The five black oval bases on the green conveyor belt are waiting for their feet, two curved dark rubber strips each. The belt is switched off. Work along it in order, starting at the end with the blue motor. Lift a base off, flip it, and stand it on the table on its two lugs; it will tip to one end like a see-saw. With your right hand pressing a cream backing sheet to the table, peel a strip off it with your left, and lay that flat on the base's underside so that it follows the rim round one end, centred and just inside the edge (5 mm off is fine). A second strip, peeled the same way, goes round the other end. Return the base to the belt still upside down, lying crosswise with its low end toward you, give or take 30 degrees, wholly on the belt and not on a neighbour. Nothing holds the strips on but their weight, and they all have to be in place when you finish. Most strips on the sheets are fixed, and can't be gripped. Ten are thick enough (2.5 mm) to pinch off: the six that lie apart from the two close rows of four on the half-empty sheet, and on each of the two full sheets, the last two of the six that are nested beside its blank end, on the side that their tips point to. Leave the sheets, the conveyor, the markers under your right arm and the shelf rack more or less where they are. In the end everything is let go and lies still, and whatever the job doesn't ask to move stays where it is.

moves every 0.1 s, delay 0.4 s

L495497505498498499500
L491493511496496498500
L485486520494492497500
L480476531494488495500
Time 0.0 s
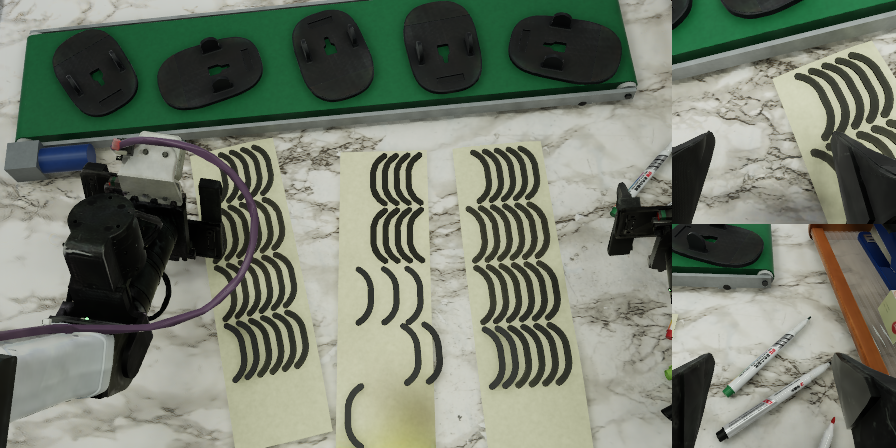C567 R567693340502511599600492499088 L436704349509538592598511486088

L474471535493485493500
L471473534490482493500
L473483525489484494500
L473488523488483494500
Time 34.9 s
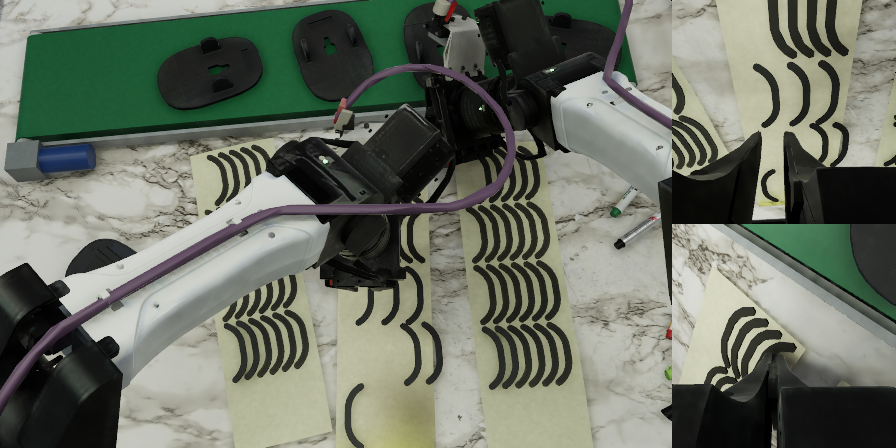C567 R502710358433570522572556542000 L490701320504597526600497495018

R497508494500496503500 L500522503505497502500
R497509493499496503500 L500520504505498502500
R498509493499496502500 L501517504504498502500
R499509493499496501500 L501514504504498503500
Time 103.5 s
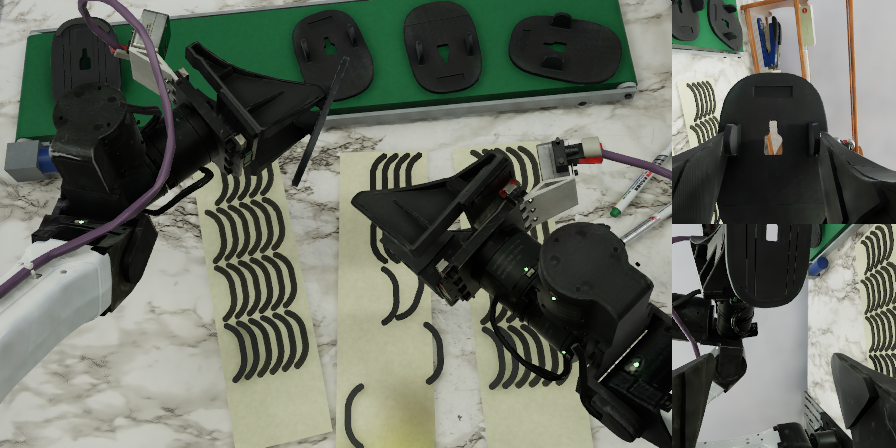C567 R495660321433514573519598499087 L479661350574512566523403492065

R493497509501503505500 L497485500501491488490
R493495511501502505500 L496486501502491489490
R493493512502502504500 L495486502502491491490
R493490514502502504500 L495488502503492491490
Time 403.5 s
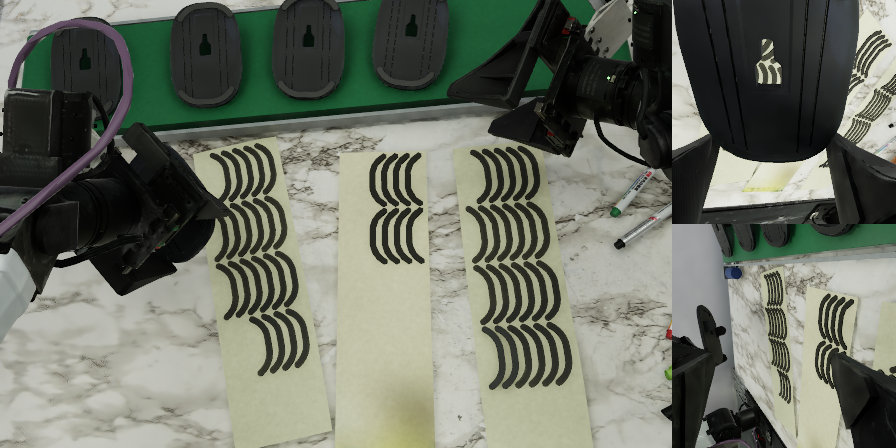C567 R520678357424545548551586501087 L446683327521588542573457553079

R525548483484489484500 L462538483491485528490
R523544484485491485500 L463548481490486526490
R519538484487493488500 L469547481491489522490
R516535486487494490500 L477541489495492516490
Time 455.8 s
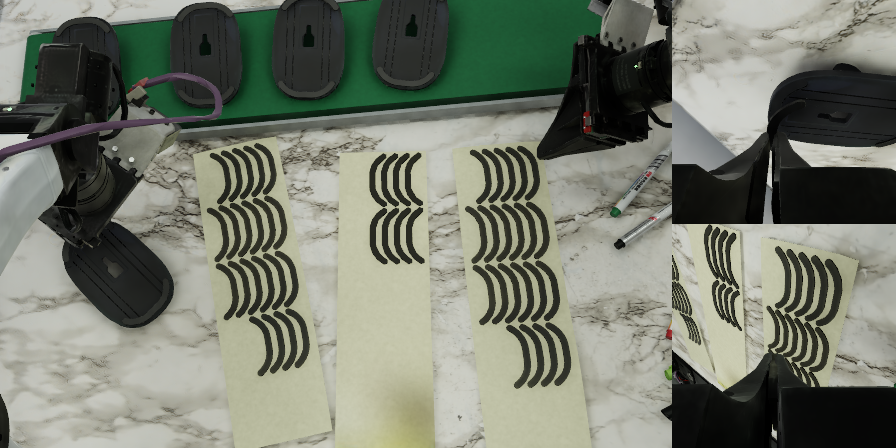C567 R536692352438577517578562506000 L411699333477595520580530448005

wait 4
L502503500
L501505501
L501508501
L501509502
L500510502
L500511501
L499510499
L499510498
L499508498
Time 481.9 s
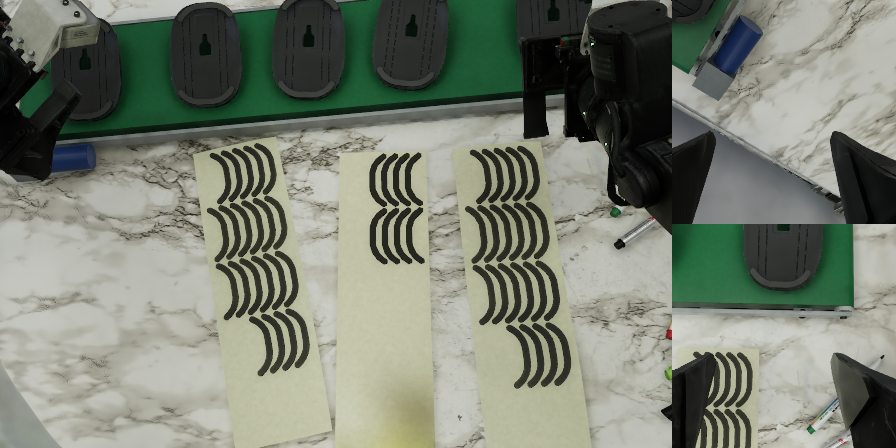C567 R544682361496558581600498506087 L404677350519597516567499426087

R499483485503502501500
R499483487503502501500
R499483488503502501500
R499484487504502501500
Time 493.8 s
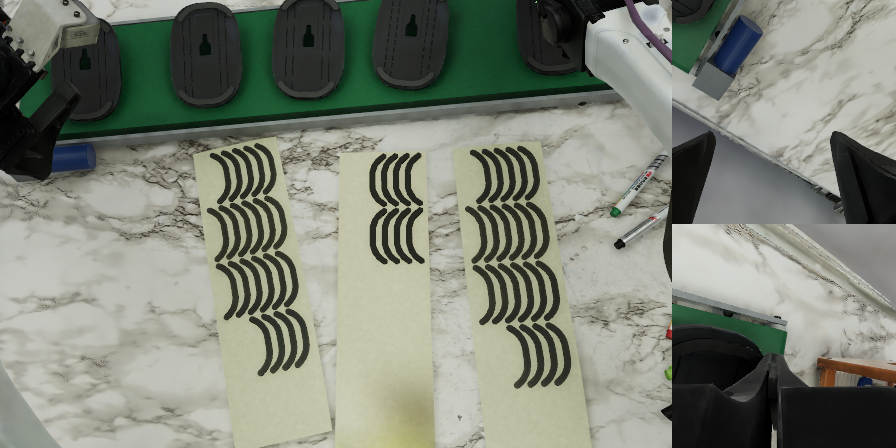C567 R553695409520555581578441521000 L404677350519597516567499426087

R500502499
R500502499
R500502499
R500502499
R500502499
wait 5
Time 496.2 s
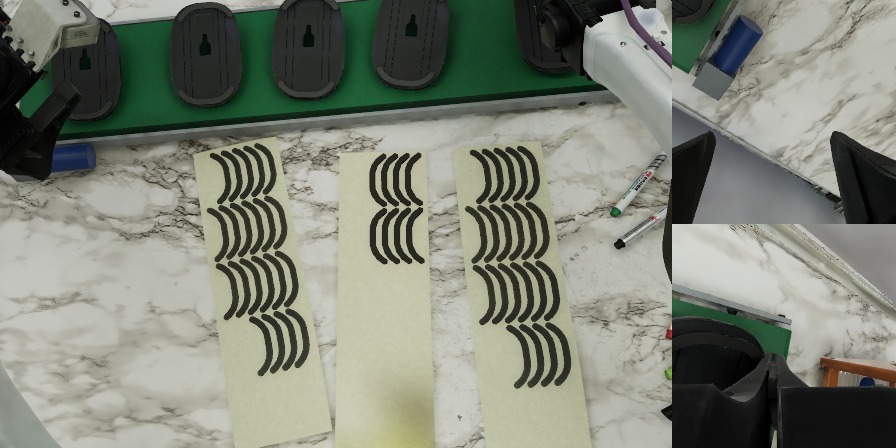C567 R553697409520555581577440521000 L404677350519597516567499426087

R502500504507506484500
R503506503505506485500
R505511502504506486500
R504516502502505489500
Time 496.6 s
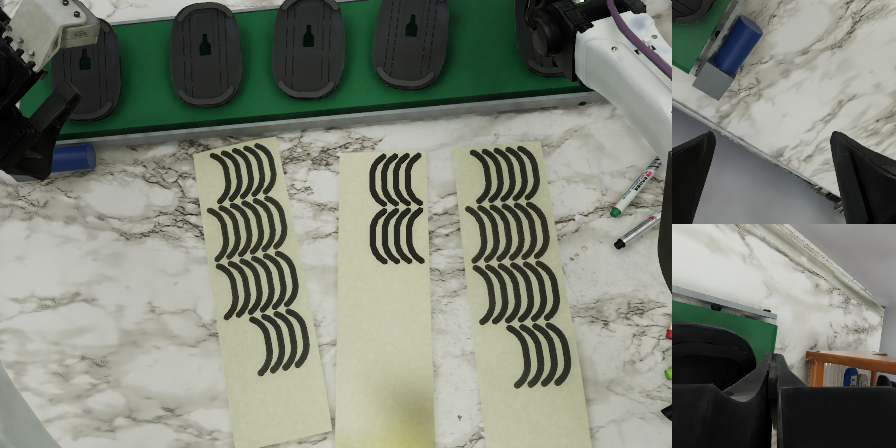C567 R555695409529550582572432516000 L404677350519597516567499426087

R503517501501504491500
R502516501501503493500
R502515501500503495500
R501515501500502496500
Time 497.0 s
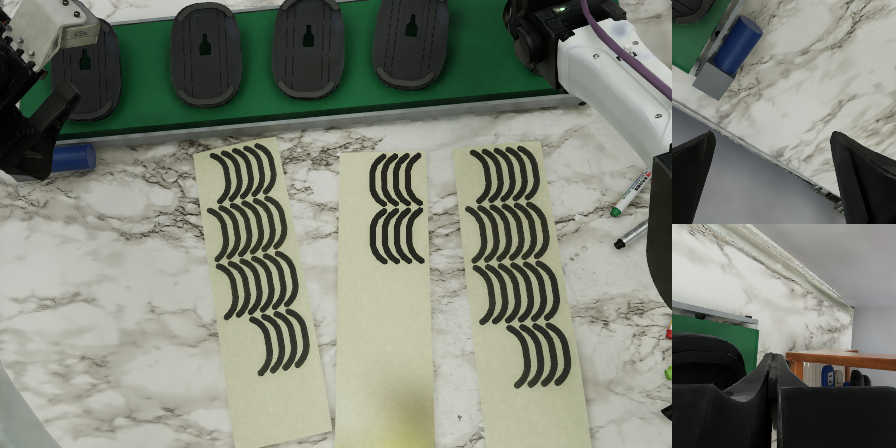C567 R554692409536542583564424510000 L404677350519597516567499426087

R501515501500502496500
R501515502500502496500
R500515501499502497500
R500512500
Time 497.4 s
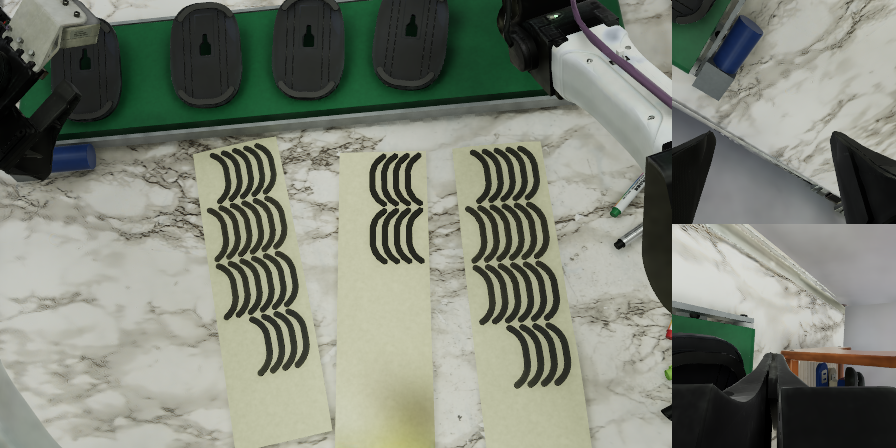C567 R554692409539539583562422509000 L404677350519597516567499426087

R500503501
R500494501
R500494502
R499494502
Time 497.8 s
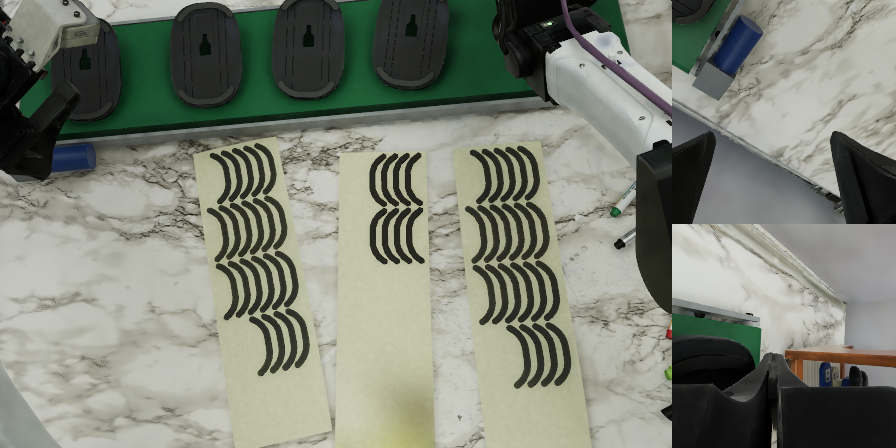C567 R555696409541539582559420508000 L404677350519597516567499426087

R499494502
R500494501
R500497500
hold
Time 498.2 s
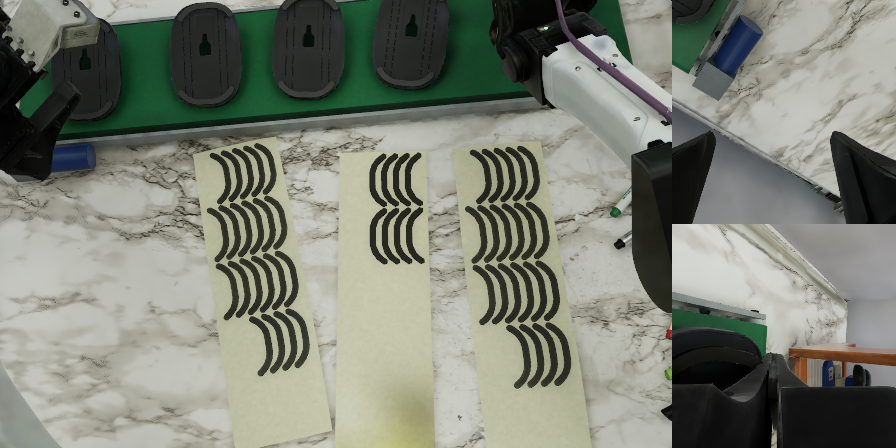C567 R555697409542539582558419508000 L404677350519597516567499426087

hold
R502498500
R504497500
R506494501501500501500
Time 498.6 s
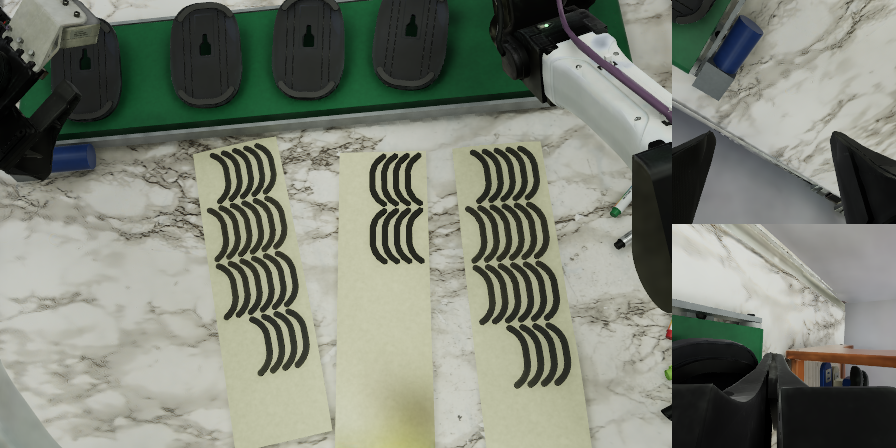C567 R555696410542538582559419508000 L404677350519597516567499426087

R507490501
R507486502503500501500
R506481502504500502500
R505473502505500502500
R505466502506500503500
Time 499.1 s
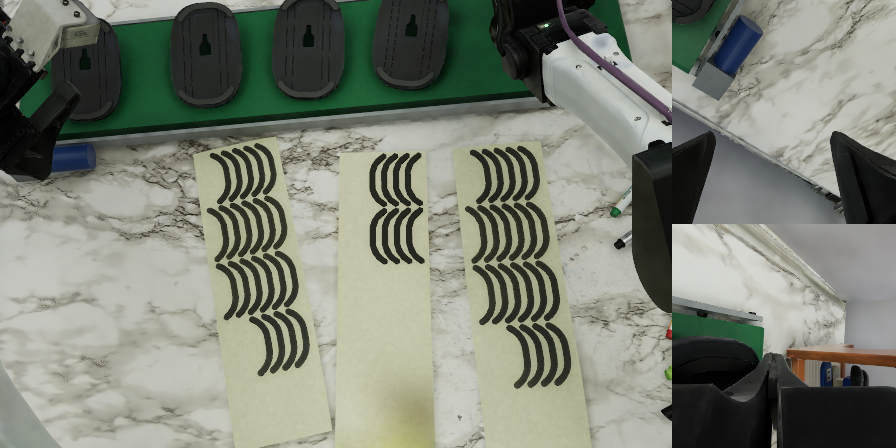C567 R555696409542539582559419508000 L404677350519597516567499426087

R505458501507500503500
R505450501509500504500
R505444501510500504500
R505443500510500504500
R506449500509500504500
R506456499508500503500
R506465499506500503500
R506472499505500502500
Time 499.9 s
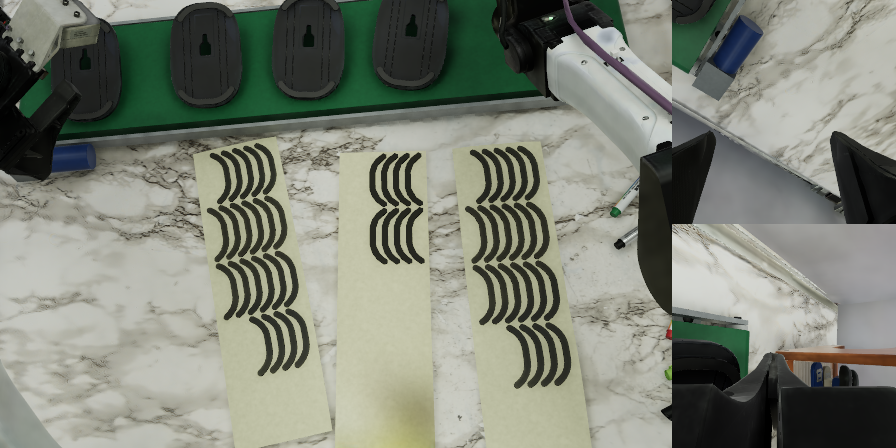C567 R555690410541536584560420505000 L404677350519597516567499426087

R505475499505500502500
R505476500504500502500
R505476500504500502500
R505476500505500502500
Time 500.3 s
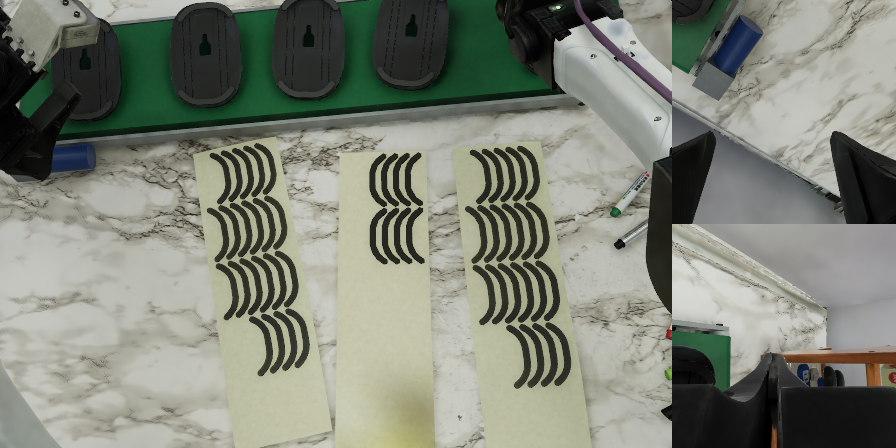C567 R555683410541533585561421502000 L404677350519597516567499426087

R505477500504500502500
R505482500503500501500
R504492500
R502504500
R499511501
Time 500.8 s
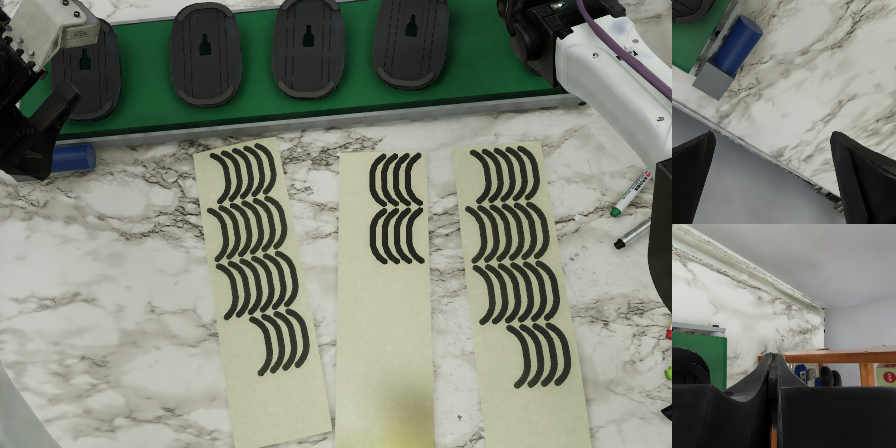C567 R555680410541532586561421500000 L404677350519597516567499426087

R498512500
R498512500
R498511500
R498510500
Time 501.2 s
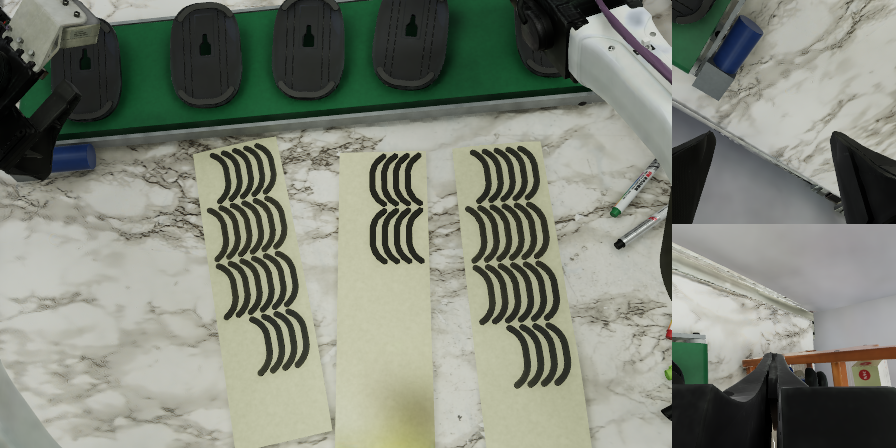C567 R556674410541529586562422497000 L404677350519597516567499426087

R499509501
R499508501
R499508501
R497509498499499503540
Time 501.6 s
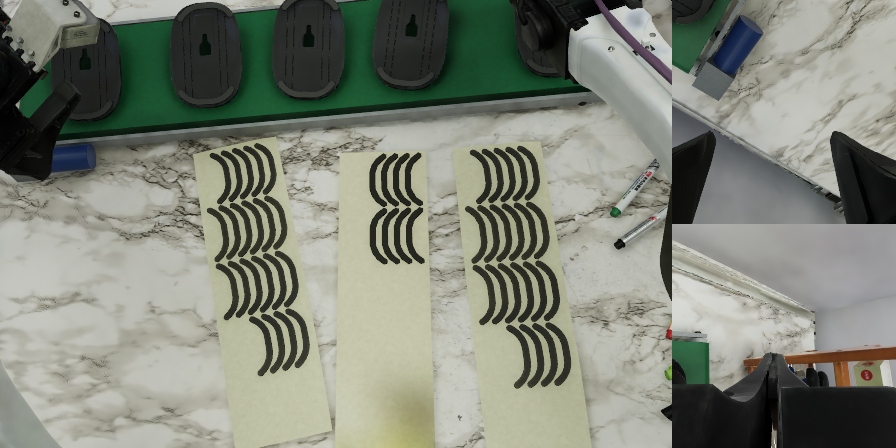C567 R556675410541530586562422498000 L404677350519597516567499426087

R496509495498499507540
R494509491498499512540
R493503487498500517540
R491498482497500522540
R490491477497501526533
R489481475498502530511
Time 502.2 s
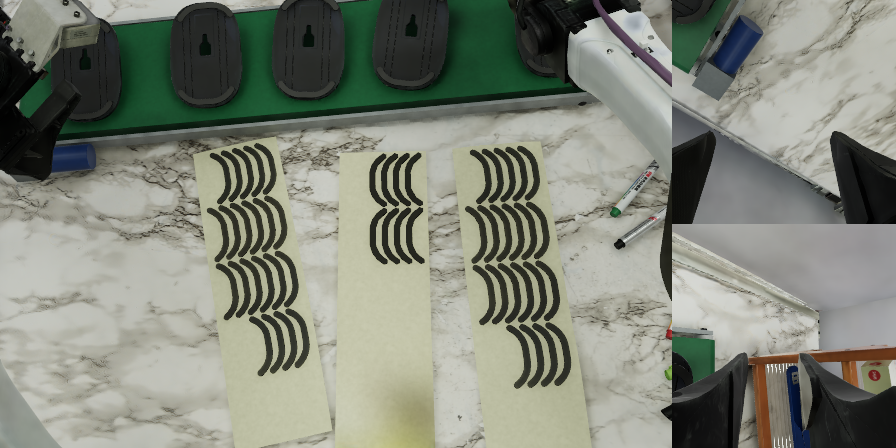C567 R556678409539532586563423500040 L404677350519597516567499426087

R489476474499503532505
R489479473498503533500
R490485472496504533500
R491491471494504532500
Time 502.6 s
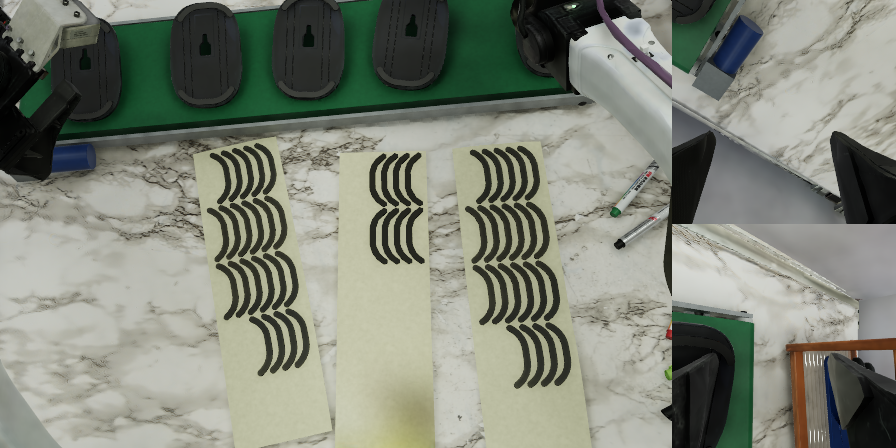C567 R553685405533543584575434504085 L404677350519597516567499426087

R490494471493505532500
R489497471492505531500
R489497472492505531500
R491501477494504525500
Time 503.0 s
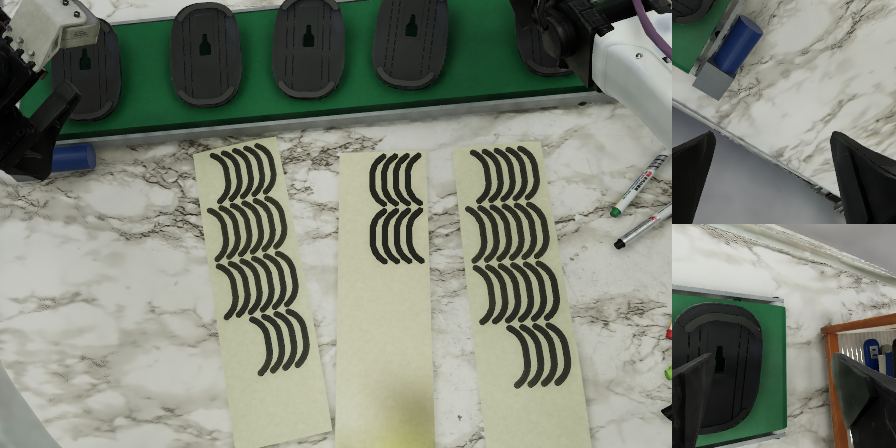C567 R549682399521552583591458503087 L404677350519597516567499426087

R494503482496503519500
R496503487498503514500
R496498492500502511500
R498488498503502508500
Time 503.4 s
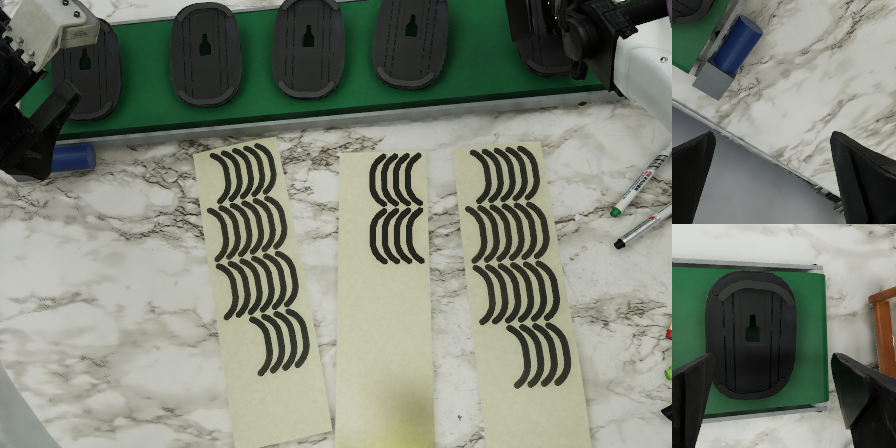C567 R546686392509562578599483502087 L404677350519597516567499426087

R499483502505502506500
R501482504506502505500
R502484503505502504500
R502487503504502503500
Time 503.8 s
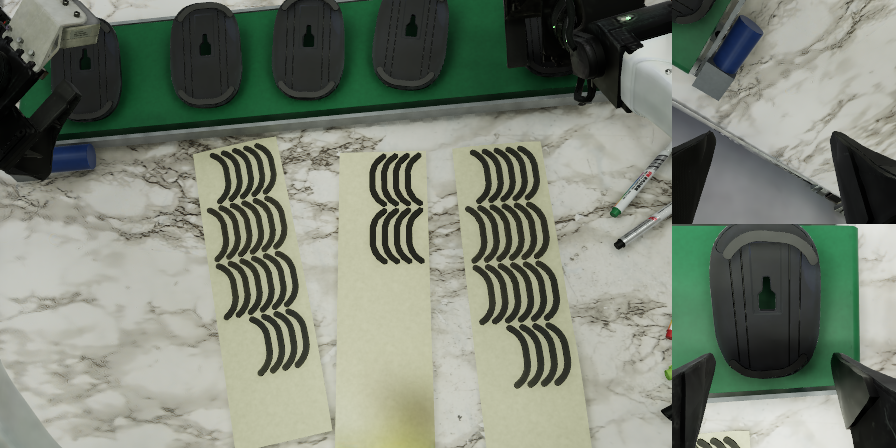C567 R545694387503569572600494501087 L404677350519597516567499426087

R502487503504502503500
R502487503504502503500
R503488502504502503500
R503487502503502503500
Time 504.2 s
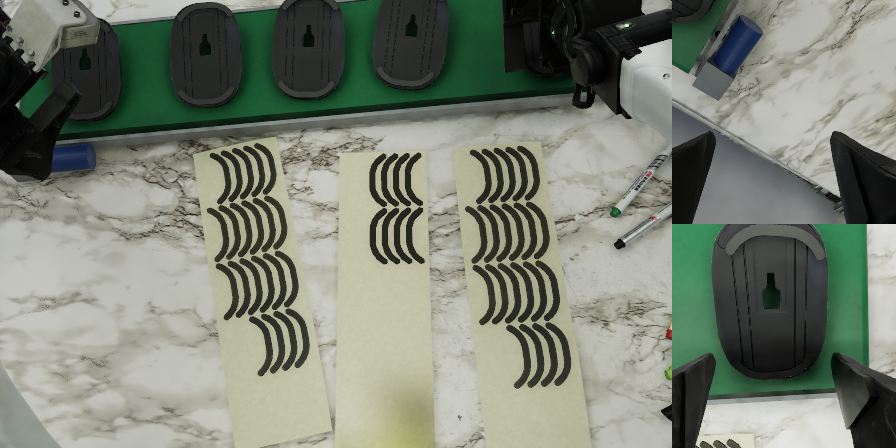C567 R544696387502568573600496501087 L404677350519597516567499426087

R502485502504502503500
R502484503504502503500
R503484503503502502500
R503484502503502502500
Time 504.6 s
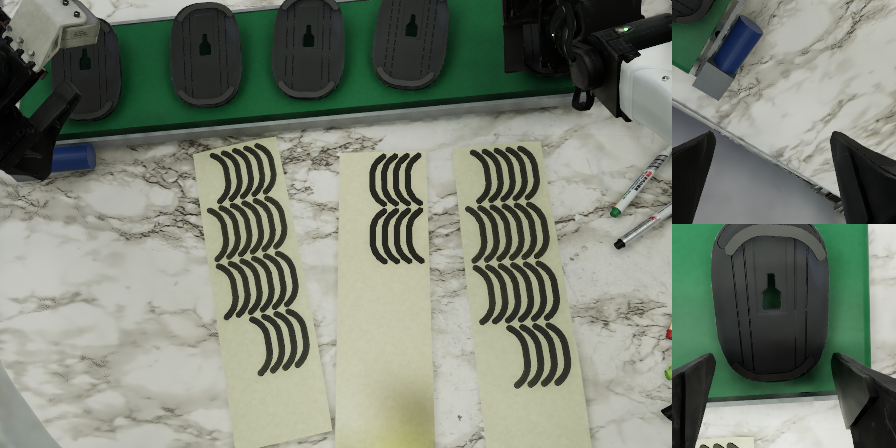C567 R544696387502568573600497501087 L404677350519597516567499426087

R502484502503501502500
R501485501503501501500
R499490500
R499497500
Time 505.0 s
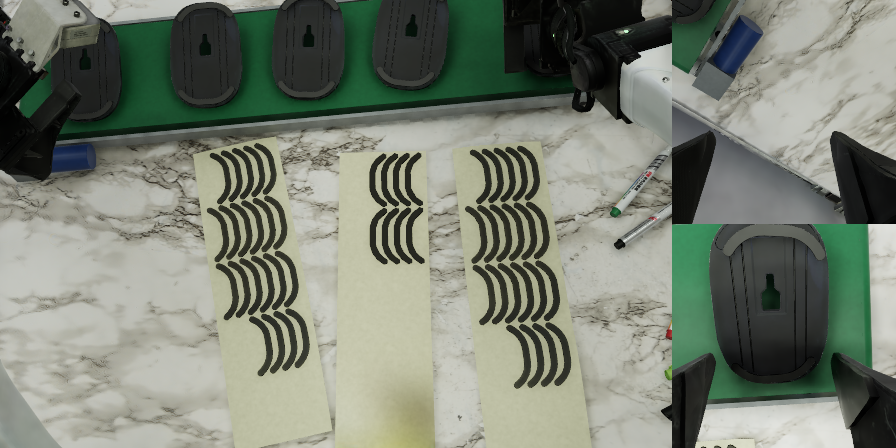C567 R544696388502567574600498500087 L404677350519597516567499426087

R499503500
R499505500
R499505500
R499505500
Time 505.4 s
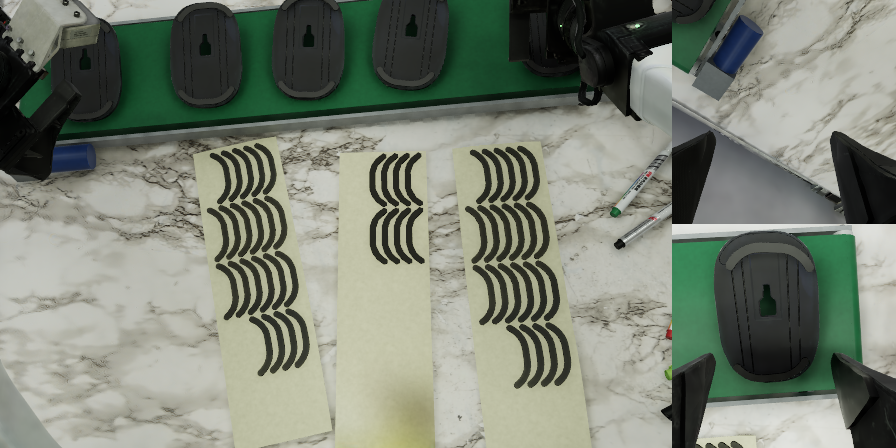C567 R545691388502565576600499498087 L404677350519597516567499426087

R499505500
R500505500
R501505500
R501505500
R501504500
R498511495499499499500
R496517490
R496524486499497499500
R496525484499496499500
R494512490501496500500
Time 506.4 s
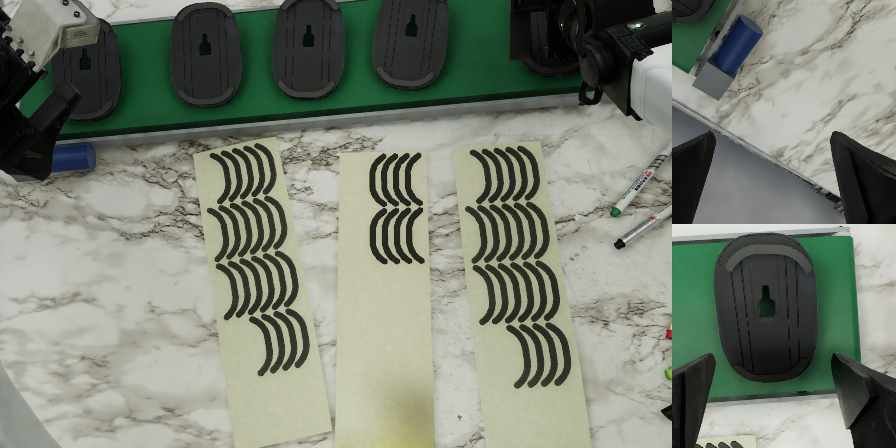C567 R545691388502565576600499498087 L404677350519597516567499426087

R492502497504496501500
R491497500505495501500
R491499501504495501500
R492502500503495501500
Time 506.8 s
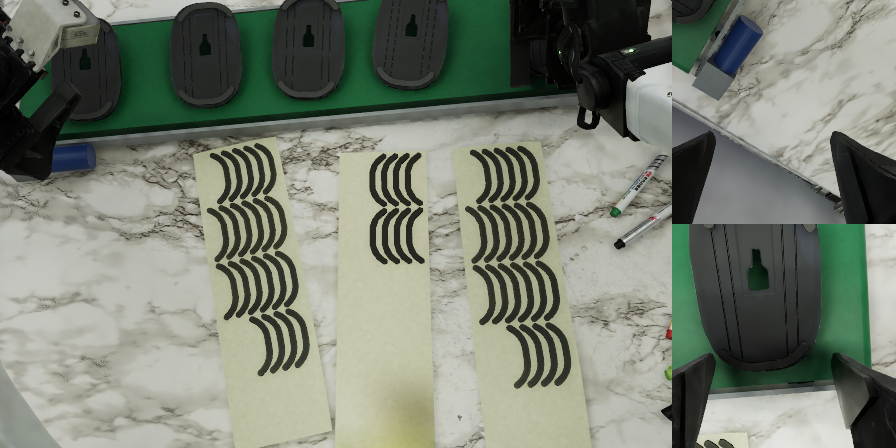C567 R546700384503568573600498498087 L404677350519597516567499426087

R493500503503495501500
R494503504502495501500
R495504504501495500500
R496506505500496500500
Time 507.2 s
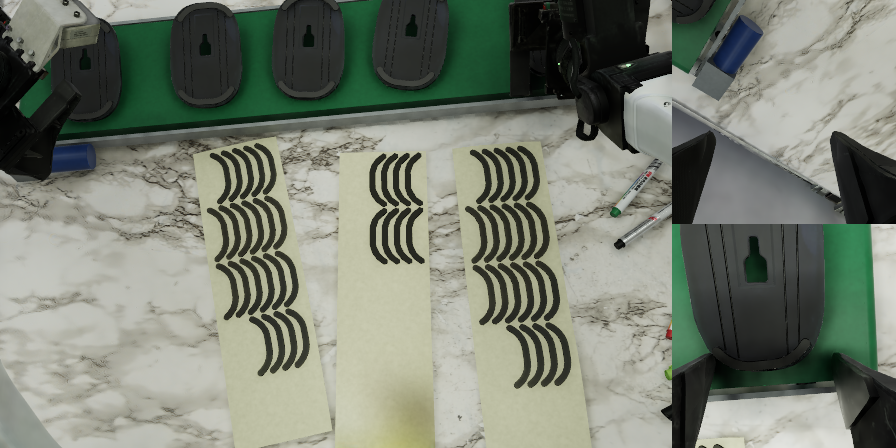C567 R546702384502566575600498499087 L404677350519597516567499426087

R496507505499496500500
R495507506499496500500
R495504506500497500500
R495500505500497500500
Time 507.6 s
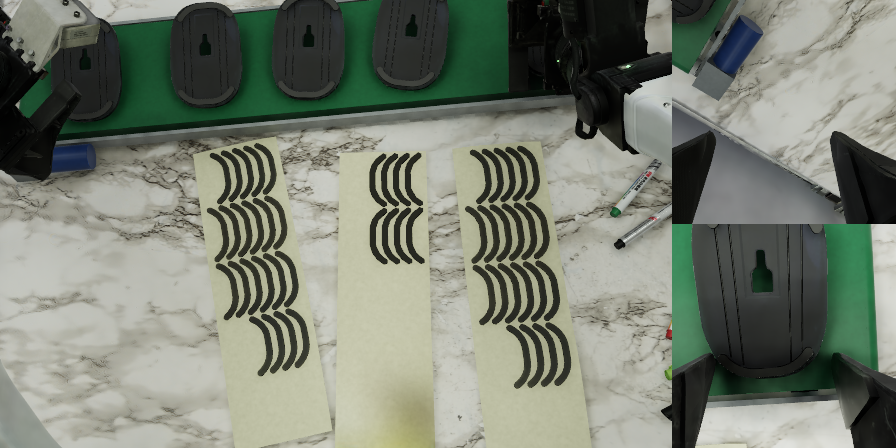C567 R546701385501564577600498500087 L404677350519597516567499426087

R495500504500497500500
R495500504500497501500
R495501503500497501500
R496502502
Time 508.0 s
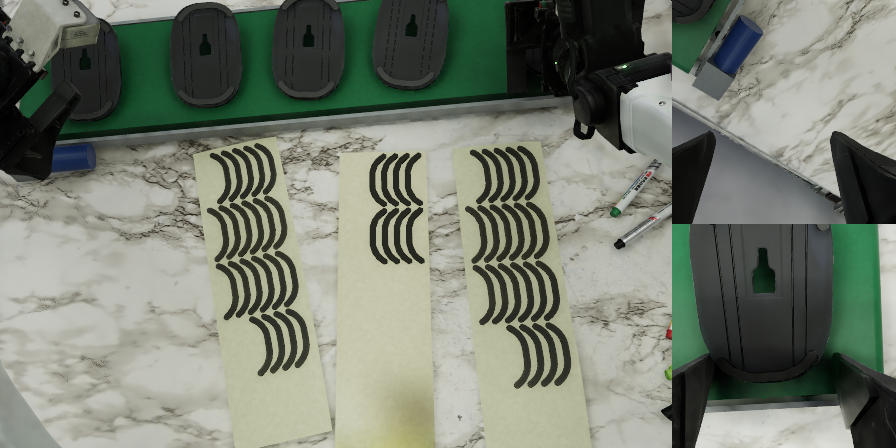C567 R545703386501565576600498501087 L404677350519597516567499426087

R497502501
hold
hold
hold
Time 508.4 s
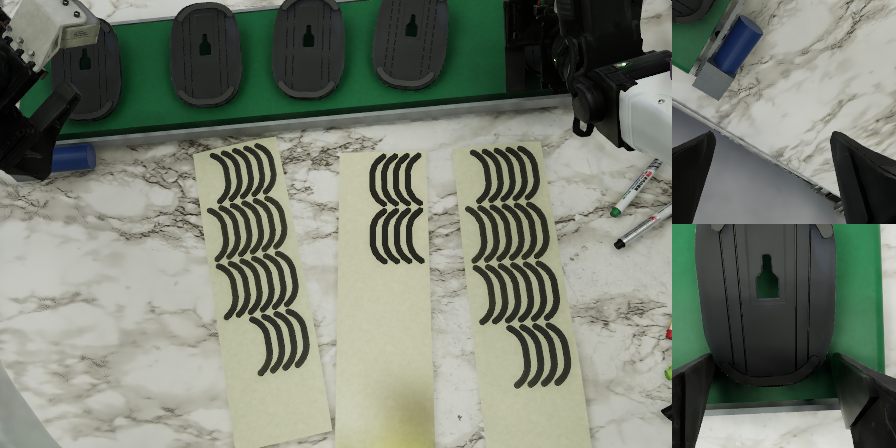C567 R545703386500565576600498502087 L404677350519597516567499426087

hold
hold
R501500500500500499494
R501500500500500500494
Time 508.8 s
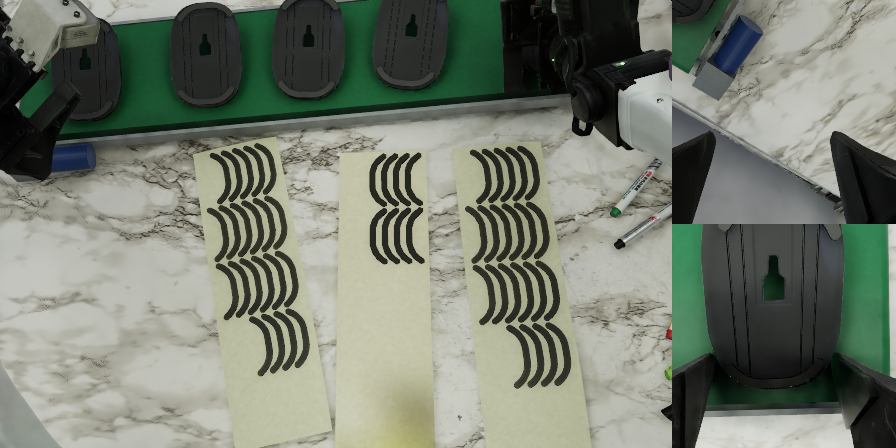C567 R544703387498565576600499503087 L404677350519597516567499426087

R501500500500500500489
R500500499500500500489
R501500500500500500489
R501500499500500500489
R501500500500500500494
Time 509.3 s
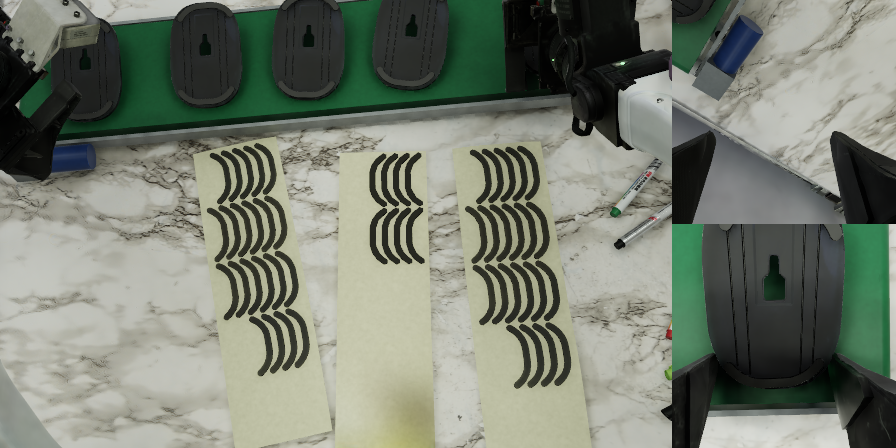C567 R544703387498565576600499504081 L404677350519597516567499426087

R501498500500500500485
R500496500501500500485
R500491500502500500485
R500487501
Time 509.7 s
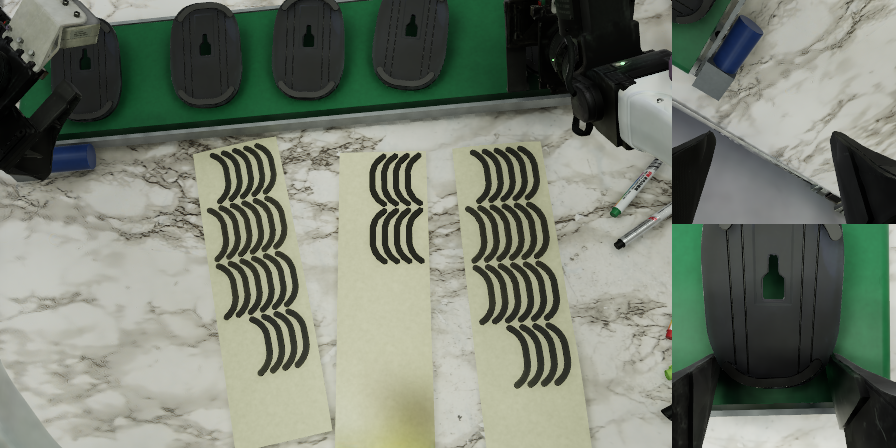C567 R544703387498565576600499504079 L404677350519597516567499426087

R500478501
R500469500
R500453500
R499439500
R486431491501497500490
R473427481500495500490
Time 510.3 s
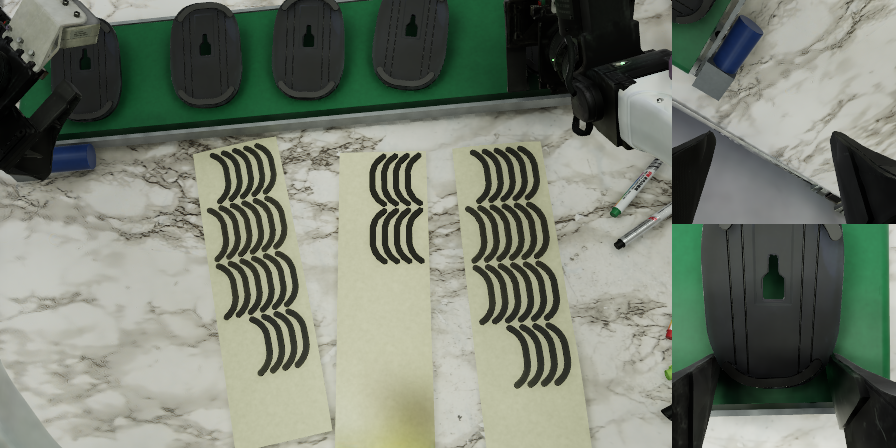C567 R544703387498565576600498504079 L404677350519597516567499426087

R464440472499493500490
R455456465497490499490
R460472465496491499490
R465481466496492499490
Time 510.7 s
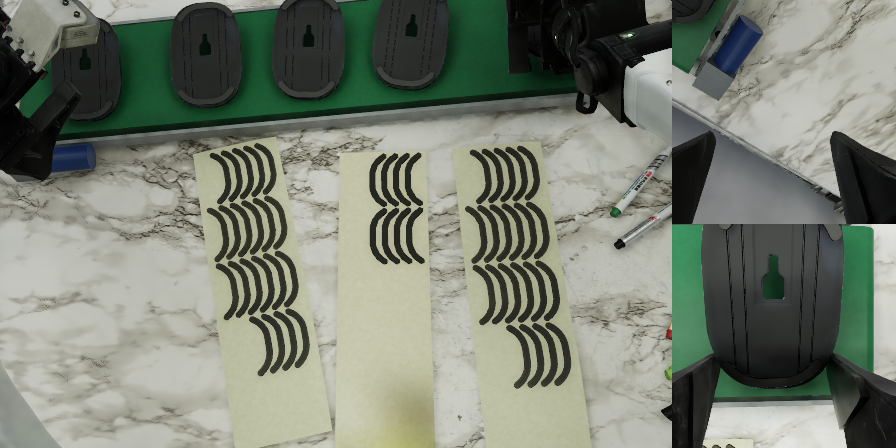C567 R543694388498566575600498504079 L404677350519597516567499426087

R468481468497493499490
R469478472499494500490
R465476471500493501490
R462475471501492501490
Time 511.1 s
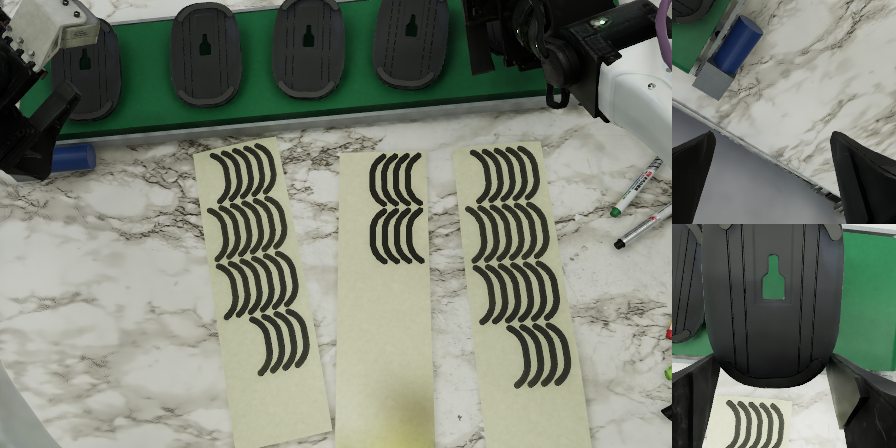C567 R530685381491569572599497515079 L404677350519597516567499426087

R466473474502493502490
R465474473502493502490
R464474473502493503490
R466475475503493503490
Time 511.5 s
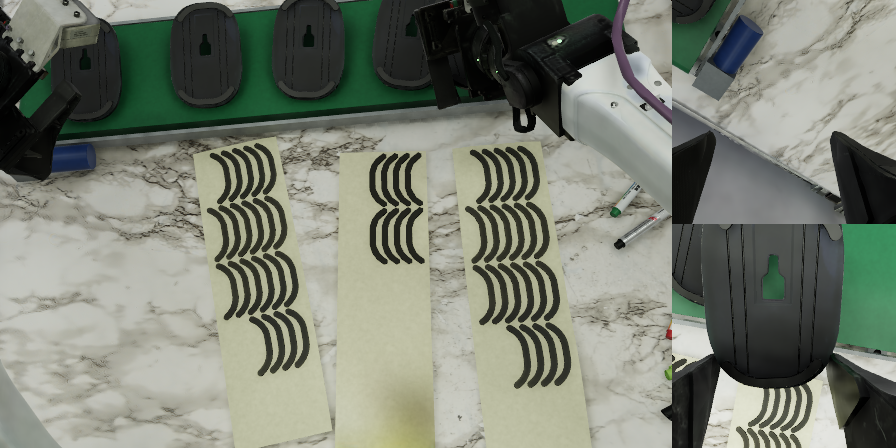C567 R519687373486573567597496524079 L404677350519597516567499426087

R464475474503493503490
R463477473502493504490
R465478475502493504490
R464479474502493504490
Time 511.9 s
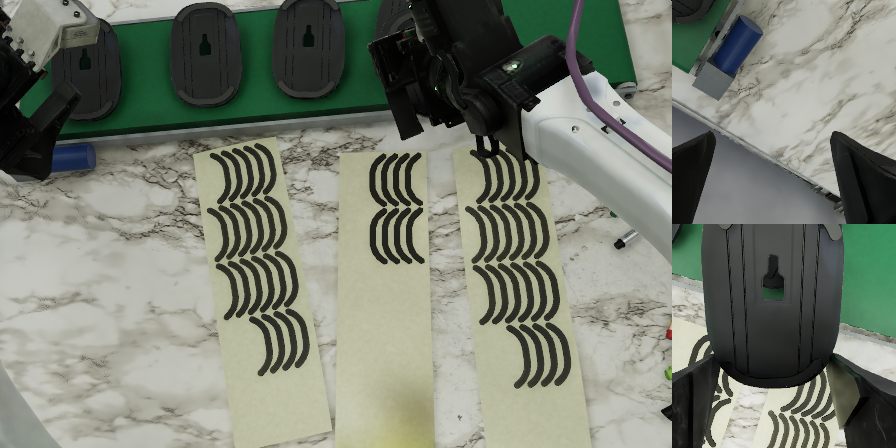C567 R508688366481575564594496533079 L404677350519597516567499426087

R462482473502493504490
R464484475501493504490
R462487474501492504490
R461489474500492503490
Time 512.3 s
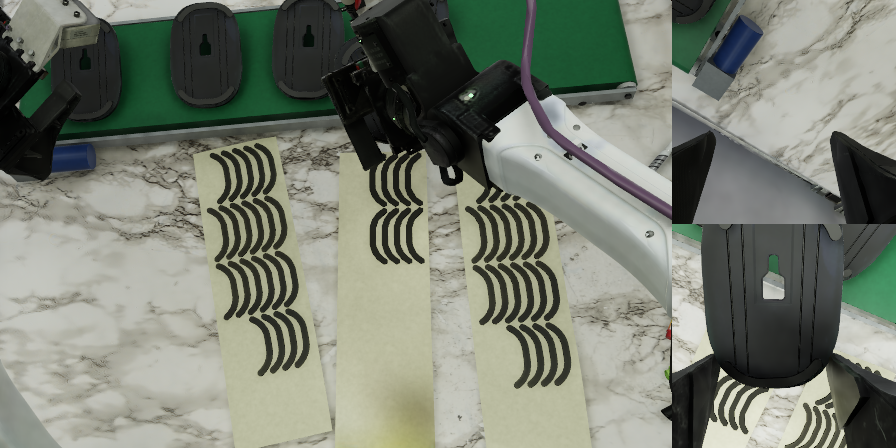C567 R497687359475575562591496542079 L404677350519597516567499426087

R464494476500493503490
R461498474499492502490
R461504472499492502490
R463504474499493502490
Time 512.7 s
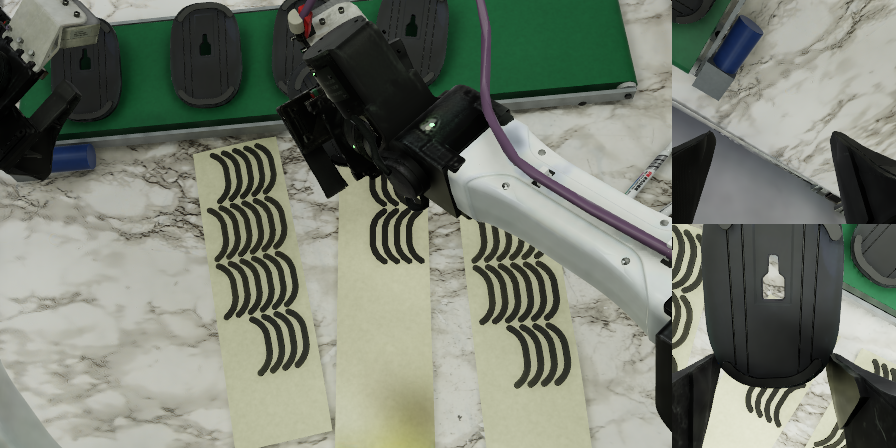C567 R486685351468573560586497550079 L404677350519597516567499426087

R462503473499492502490
R459500474500492503490
R461498477500492503490
R460499475500492503490
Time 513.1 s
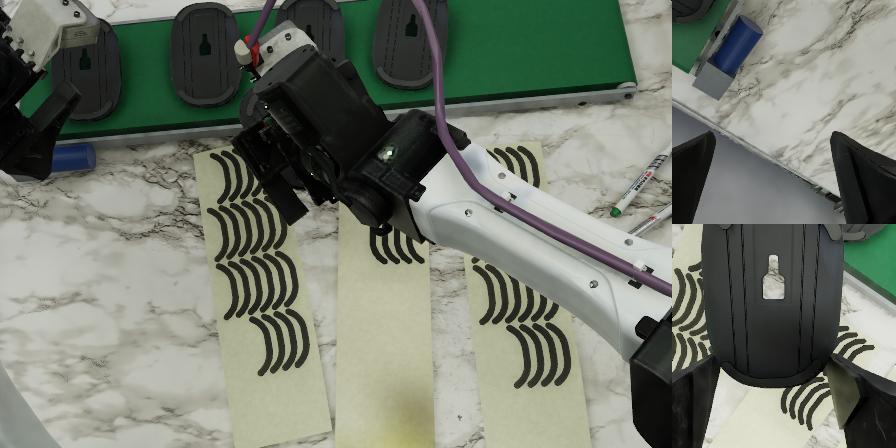C567 R475685345462573557581497558079 L404677350519597516567499426087

R460500473500491503490
R463501474500492503490
R462502473501491503490
R460502473501491503490
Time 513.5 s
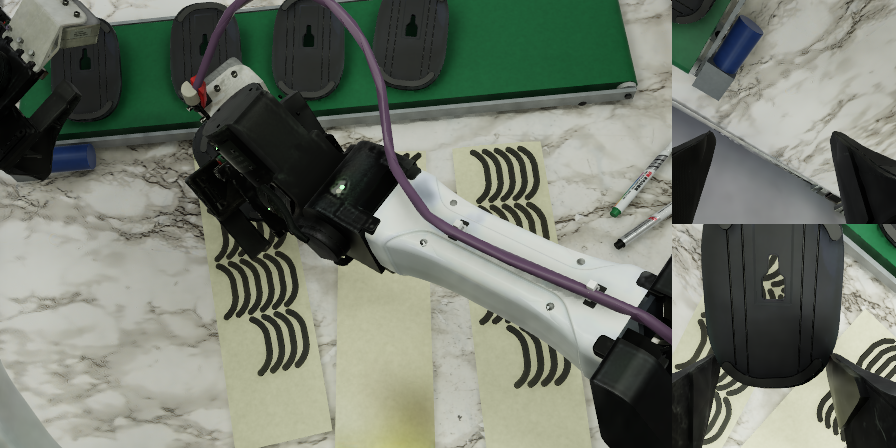C567 R464687338456572553576498565079 L404677350519597516567499426087

R461500476502492503490
R459501475502491504490
R459503473502491504490
R462503475502491504490
